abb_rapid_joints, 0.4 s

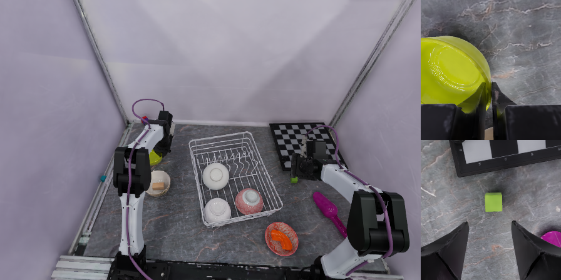R joints 0 95 61 -20 3 5, 392 -307 80, 57 -4 -82, -9 -100 -2, 52. L joints -3 132 110 -50 -12 3, 492 313 50, 32 18 -93, -4 -98 -20, 5. Camera -120 47 885, 65 3 -76, 5 -100 0
T_ROB_R: MoveAbsJ [0.0,95.4,60.5,-20.3,2.8,5.0], vmax, fine, tool0;
T_ROB_R: g_MoveTo 51.6;
T_ROB_L: MoveAbsJ [-3.2,132.0,110.5,-50.0,-11.6,3.1], vmax, fine, tool0;
T_ROB_L: g_MoveTo 5.1;

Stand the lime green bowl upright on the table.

T_ROB_R: MoveAbsJ [-0.2,95.6,61.1,-21.8,3.7,5.3], vmax, fine, tool0;
T_ROB_R: g_MoveTo 51.7;
T_ROB_L: MoveAbsJ [-3.5,131.4,108.6,-48.7,-12.7,5.7], vmax, fine, tool0;
T_ROB_L: g_MoveTo 0.0;
